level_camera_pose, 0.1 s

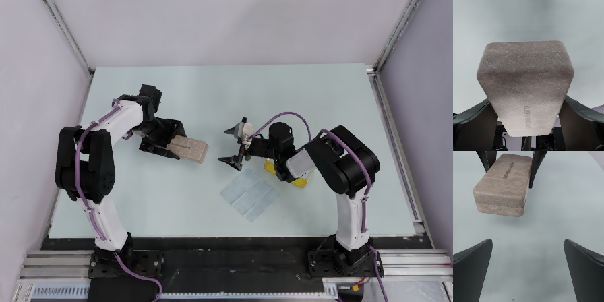R -25 852 522, -96 10 26, 23 -25 94, 87. L -175 872 530, 23 97 11, 32 -18 93, 67. Camera 950, -2 86 51, 100 2 0
R494713380404510526523475594087 L456718382523597511532482593067

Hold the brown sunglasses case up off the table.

L461714389529594518523475594027
